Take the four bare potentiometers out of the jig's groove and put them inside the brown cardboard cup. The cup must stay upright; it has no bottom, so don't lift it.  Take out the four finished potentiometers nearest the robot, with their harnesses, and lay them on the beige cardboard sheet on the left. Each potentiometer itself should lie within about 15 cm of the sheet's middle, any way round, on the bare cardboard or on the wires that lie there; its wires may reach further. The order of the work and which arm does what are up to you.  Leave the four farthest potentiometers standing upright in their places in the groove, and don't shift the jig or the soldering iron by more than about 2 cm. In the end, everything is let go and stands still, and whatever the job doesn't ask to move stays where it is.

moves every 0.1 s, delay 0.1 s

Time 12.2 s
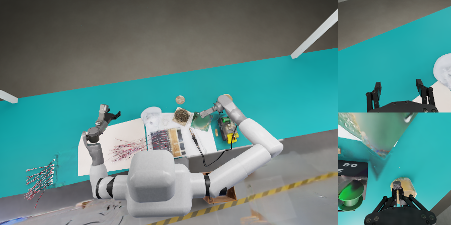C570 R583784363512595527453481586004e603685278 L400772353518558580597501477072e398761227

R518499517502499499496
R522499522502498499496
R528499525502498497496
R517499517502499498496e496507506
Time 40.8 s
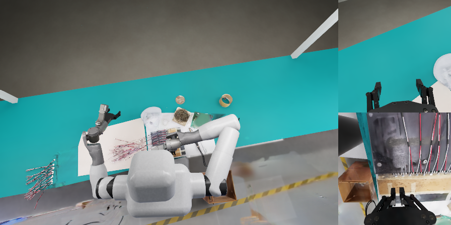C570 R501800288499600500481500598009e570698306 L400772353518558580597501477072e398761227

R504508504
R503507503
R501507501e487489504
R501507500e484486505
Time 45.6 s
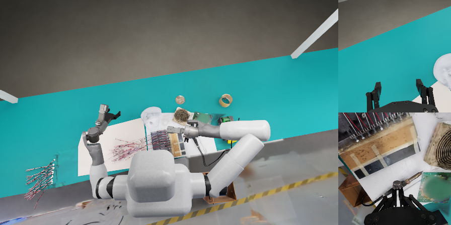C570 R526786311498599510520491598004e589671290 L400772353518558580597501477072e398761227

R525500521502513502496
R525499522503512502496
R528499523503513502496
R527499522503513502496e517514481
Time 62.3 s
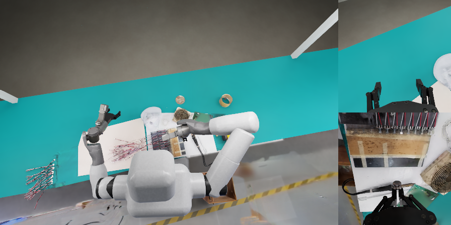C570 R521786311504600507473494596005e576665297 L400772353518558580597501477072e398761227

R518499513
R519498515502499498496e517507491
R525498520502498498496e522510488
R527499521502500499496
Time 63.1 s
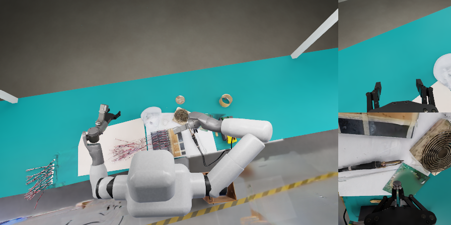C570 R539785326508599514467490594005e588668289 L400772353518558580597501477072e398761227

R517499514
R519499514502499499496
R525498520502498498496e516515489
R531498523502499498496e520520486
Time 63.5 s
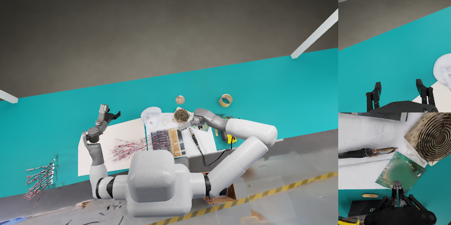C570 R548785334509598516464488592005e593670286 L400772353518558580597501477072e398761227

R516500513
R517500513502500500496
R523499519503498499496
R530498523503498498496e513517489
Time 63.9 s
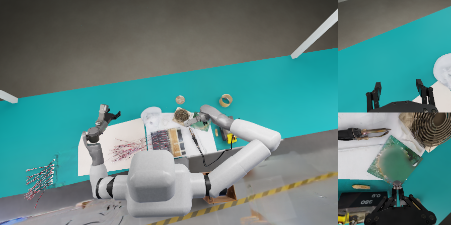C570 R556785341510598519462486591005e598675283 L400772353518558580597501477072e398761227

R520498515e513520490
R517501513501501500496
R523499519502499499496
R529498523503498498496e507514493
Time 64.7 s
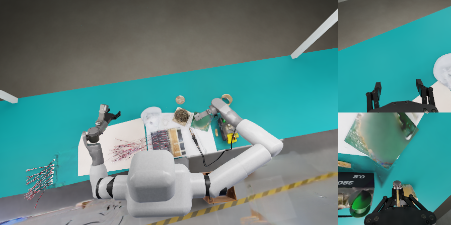C570 R574784356513596525456483588005e603684279 L400772353518558580597501477072e398761227

R519499515e502508499
R519500514502499498496e502509499
R523500518502498499496
R530499522503499499496
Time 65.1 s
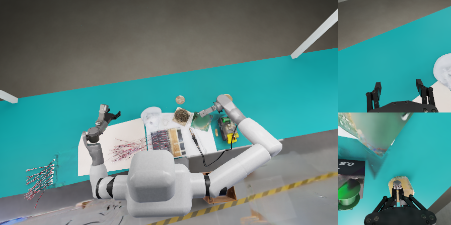C570 R583784364514595529453481586005e603686279 L400772353518558580597501477072e398761227

R519498515
R518499514502499498496
R523499520502497498496
R530499523502498498496
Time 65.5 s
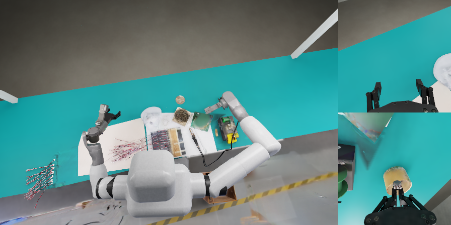C570 R592783372514593532450479584004e602687281 L400772353518558580597501477072e398761227

R520500514
R517503513502500499496
R518505516502498499496
R520505515
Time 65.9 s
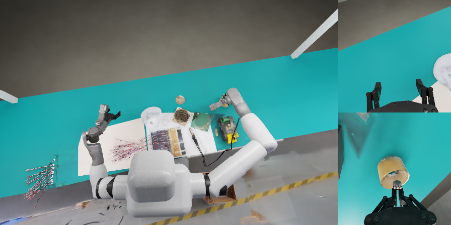C570 R600784379515592535448477582005e600688284 L400772353518558580597501477072e398761227

R516505512501499499496
R509503507e498508503
R504506503
R501509504
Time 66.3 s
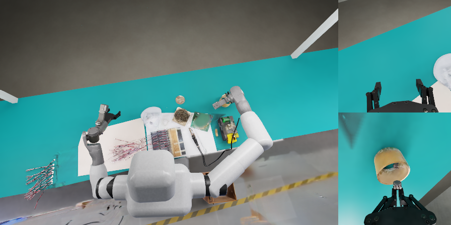C570 R606785384516592537446477581005e597691287 L400772353518558580597501477072e398761227

R502510504
R500507503
R500506502
R500506503501500500496
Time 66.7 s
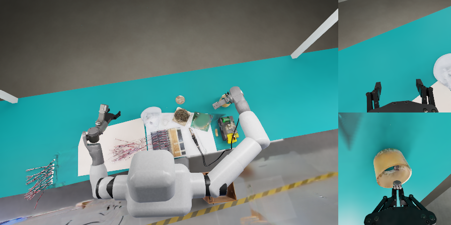C570 R607789385516592537446477581005e596693288 L400772353518558580597501477072e398761227

R500506503
R501506503
R501503502
hold
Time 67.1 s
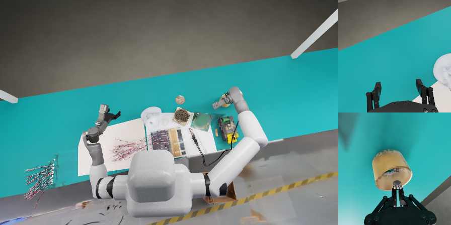C570 R607791386516591537446476581005e595695290 L400772353518558580597501477072e398761227

hold
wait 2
R501510504
R502518506
R502521504
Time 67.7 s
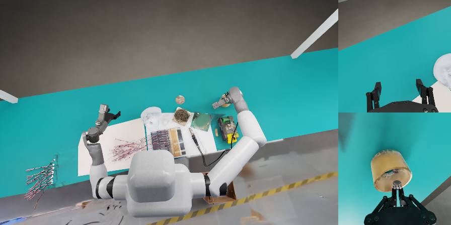C570 R607793387516591538446476581005e594696291 L400772353518558580597501477072e398761227

R502512502
R502509502
R502509504
R501510503
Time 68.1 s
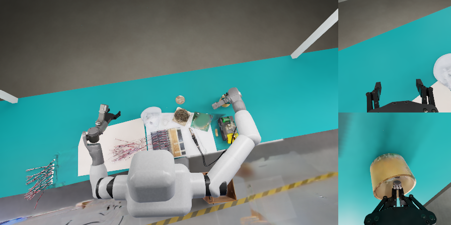C570 R608799388516591538446476581005e590700293 L400772353518558580597501477072e398761227

R501508503
R501506503
R501506502
R501506502
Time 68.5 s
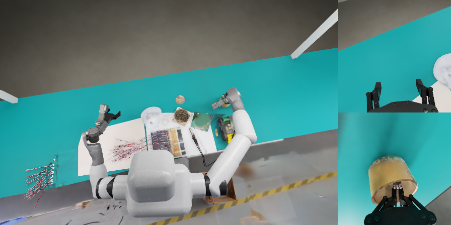C570 R609802390516591538446476581005e588703295 L400772353518558580597501477072e398761227

R500506502
R500504502
R500502501500500500514
R500501500500500500505
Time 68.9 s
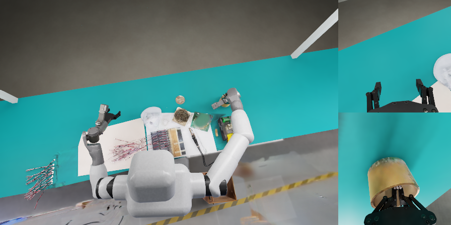C570 R609804390516591537446476581006e586705296 L400772353518558580597501477072e398761227

hold
hold
hold
hold
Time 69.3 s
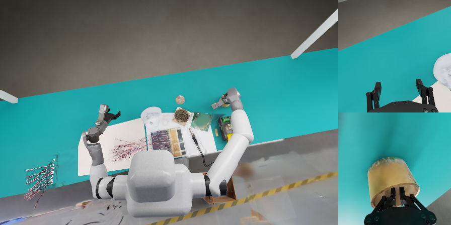C570 R609804390516591537446476581009e586705296 L400772353518558580597501477072e398761227

hold
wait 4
R497488495 L509500500495506498460
R495476491 L519499500490511495460
R499466490501501501500 L526498498490513497460
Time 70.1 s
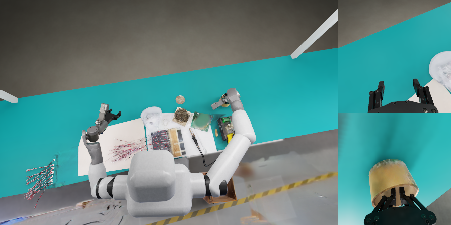C570 R607801389516592537446476581009e588702295 L403773352525561575596497471051e395759229

R501464489501502501500 L531500495491515498467
R502477493 L520501496495509499480
R504487498501505504540 L518502495496508501492
R507490497501509507540 L529504490495511502500
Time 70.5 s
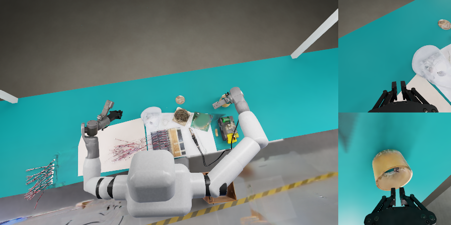C570 R607791385514592537449475582014e596695289 L414773351538567563589490456009e387754236

R510489498501510506540 L529503490495511502500
R510490499501509506532 L529503488496510503500e488488510
R509490500502509506520 L531504487496511504500e488488510
R511491498502510506509 L533505485496512504500
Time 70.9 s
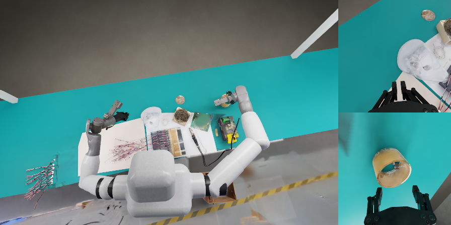C570 R609787385510593536463469588066e597694287 L426774347545573552582489444009e383750240

R510492498501510507500 L533505485497511504500
R511492499501510507500 L532506484497511505500
R511492498501510506500 L533506483497511505500
R509495498501506503500 L518504491499506505500
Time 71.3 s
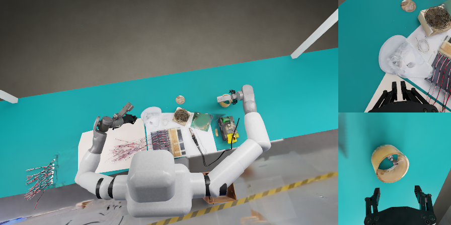C570 R612784384505593537479465591071e598694286 L440777341549578540573489432009e379746245

R509496499501506504500 L518505490499506505500
R509494499501508506500 L525507485498509506500
R511493498501510506500 L529508482497510507500
R509496498501506504500 L517504490499506505500
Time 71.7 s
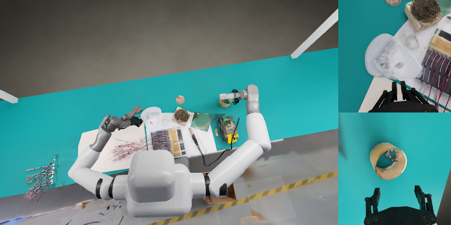C570 R614782384502593537491463593071e599695285 L450779336547582532566492425009e374738252

R509497498501506504500 L516504490500507506500
R510495498500509506500 L524508484498508507500
R512494498501510506500 L529508481498510507500
R508496500501506503500e501506498 L517504490500506505500
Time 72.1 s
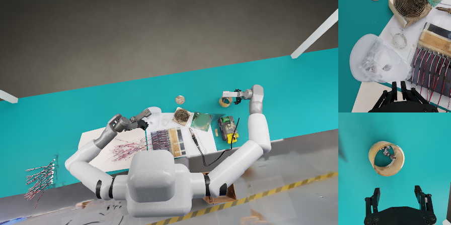C570 R617780384498593538504462592071e599696285 L460782330543587525558494419009e373730262

R508497499500506504500 L518505488499506505500e506484524
R509496499501508507500 L524509483498508507500e512480533
R511494499501509506500 L528509482499510509500
R507496499501506504500 L517505490500506506500
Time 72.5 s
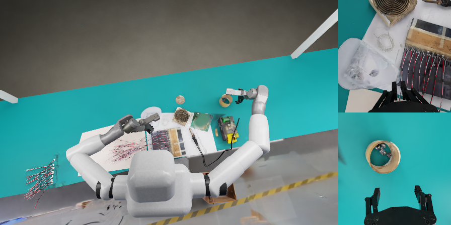C570 R620778384495592539516462591071e599697284 L469785324538591518550496414009e376724273

R507496499501506504500 L516506488500506506500
R509496498501509506500 L521510483498507508500e524484531
R512495498501510506500 L527511479498509509500
R509497498500506504500 L515506491500505506500
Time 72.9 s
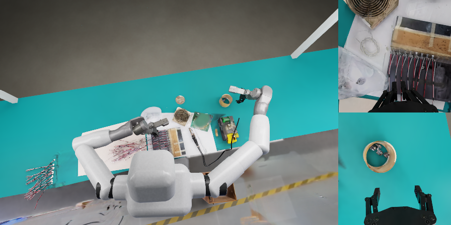C570 R622777384492591541529463588071e599698284 L478789317530595512542498409009e384719285

R509496499500506504500 L515508487499505506500
R508495500501508506500 L520511482499507509500e534487526
R510495499501510507500 L525512477498509510500e544485528
R507497499500506504500 L522512481499508510500
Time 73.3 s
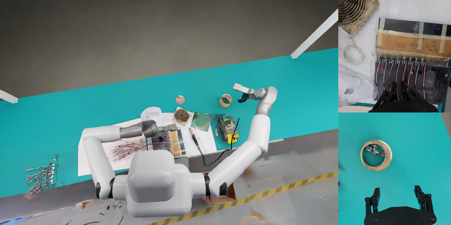C570 R625775384489590543541465584071e599699285 L486793310521598507534499406009e397716295

R503499500 L520512483499507509500
L516511484499505508500e540481516
L512509488499504506500e535476513
L506505496501503504500
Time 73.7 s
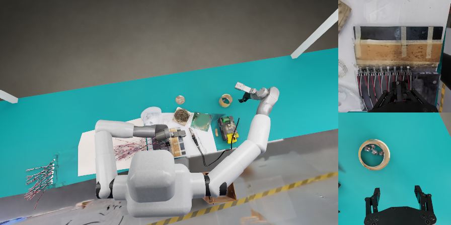C570 R626774384489590543544466583071e598699286 L494797302510599502526499403009e413711303

L505504496500502504500
L506504494500502504500
L506504494500502503500e522479505
L504504495500502502500e521475504
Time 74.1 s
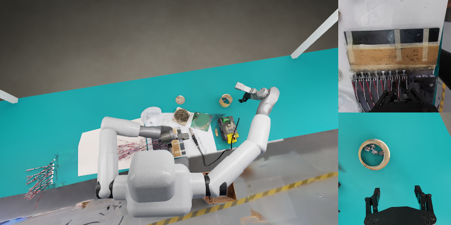C570 R626774384489590543544466583071e598699286 L497799299505600501523500403009e421707305

L501502500501502503500
L502503498500501503500
L504503497500501502500
L503503497500502502500e515488500
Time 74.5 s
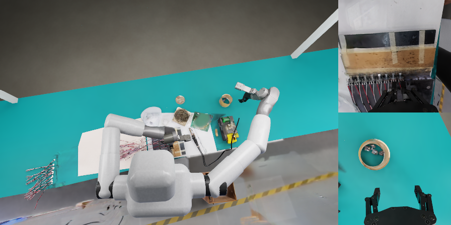C570 R626774384489590543544466583071e598699286 L499800298502600501521500402009e428701307

L502502497e514486500
hold
hold
hold
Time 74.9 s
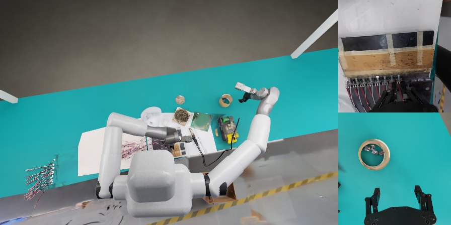C570 R626774384489590543544466583071e598699286 L500801297500600500519500402009e432698307

hold
L502506499
L503511498
L502515497
L501515498499501500500
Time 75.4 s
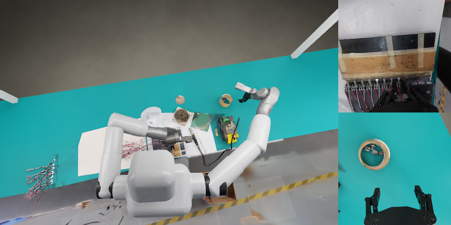C570 R626774384489590543544466583071e598699286 L500804297500600501519501402009e433700307

L500514498
L500512498e506503499
L499510498e505501500
L497508501
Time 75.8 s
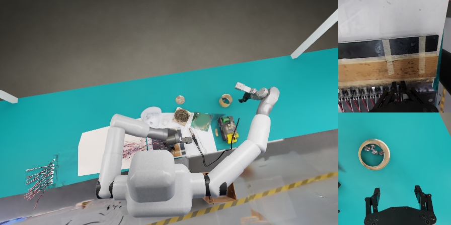C570 R626774384489590543544466583071e598699286 L501809296501600500518499402009e434703306

L497505501500500501491
L498502499500500500491
L499501500
hold
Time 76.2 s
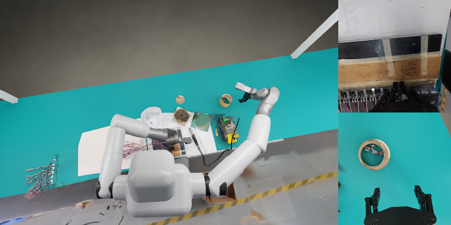C570 R626774384489590543544466583071e598699286 L500810296500600500518500402005e434703306

hold
L499493500
L499485500
L500480500
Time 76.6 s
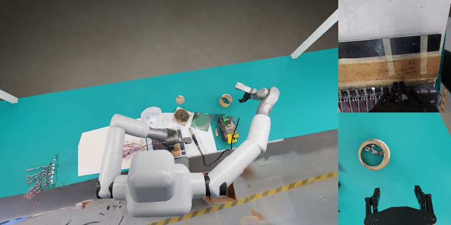C570 R626774384489590543544466583071e598699286 L500809296501600500518500402005e434702307

L501479501
L501487502
L501495502
hold
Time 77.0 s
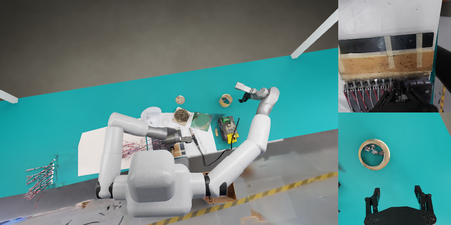C570 R626774384489590543544466583071e598699286 L500803296500600500518500402005e432698307

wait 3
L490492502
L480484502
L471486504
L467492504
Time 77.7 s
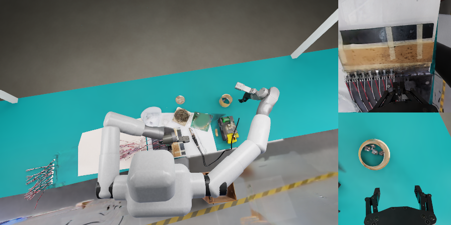C570 R626774384489590543544466583071e598699286 L494799297501600500518500402002e427694307

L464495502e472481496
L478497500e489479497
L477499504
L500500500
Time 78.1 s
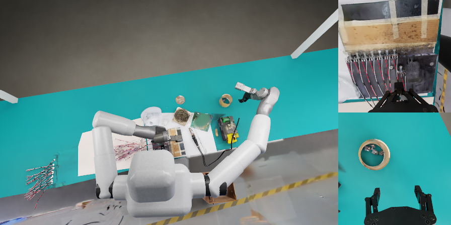C570 R626774384489590543544466583071e598699286 L483797297501600500518500402000e418689305

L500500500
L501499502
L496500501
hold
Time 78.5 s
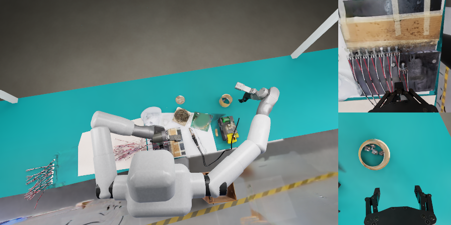C570 R626774384489590543544466583071e598699286 L482797298501600500518500402000e417688305

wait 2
L512502497500501500514
L523504495500501500512
L525511494500501500509
L520516496
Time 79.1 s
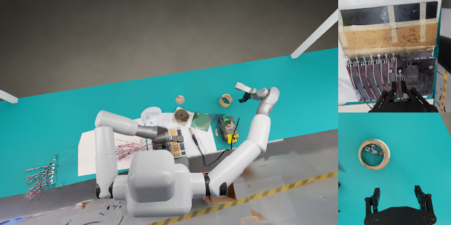C570 R626774384489590543544466583071e598699286 L488798297500600500517500402010e422689306

L511512496
L504509498
L501509500
L499509500
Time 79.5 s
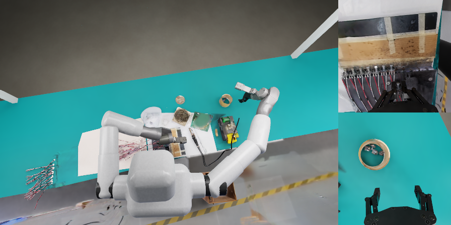C570 R626774384489590543544466583071e598699286 L491803296500600500517500401011e427693307

L498508499
L499505499500500500488
L500502499500499500488
L501501500500499500495
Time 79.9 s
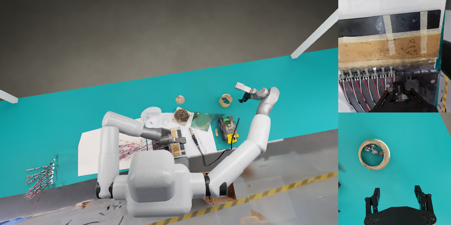C570 R626774384489590543544466583071e598699286 L491805296500600500517500401005e427695307

hold
hold
L500495499
L500488499
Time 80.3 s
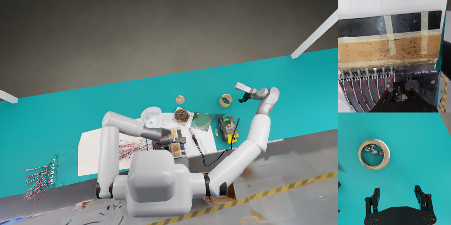C570 R626774384489590543544466583071e598699286 L491805296500600500518500402005e427694307

L501484501
L501484502
L500491502
L500497502
